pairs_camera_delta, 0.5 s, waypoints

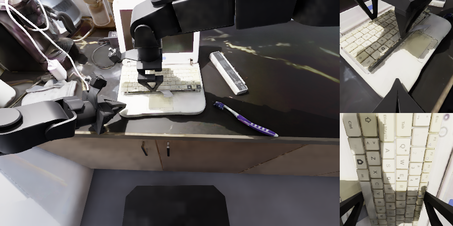R -54 -114 481, 1 47 88, -5 -88 47, 90. L -138 -19 437, 62 -20 76, 67 64 -38, 0. Base. Camera 407, -1 -50 -86

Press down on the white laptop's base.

R: position x=+0 y=+1 z=+7 rotation rx=-0.1 ry=+0.7 rz=+0.4 grip=-41 | L: position x=-3 y=+1 z=+3 rotation rx=+0.1 ry=-0.8 rz=-0.6 | base forward=+0 left=+0 turn_left=+0.0
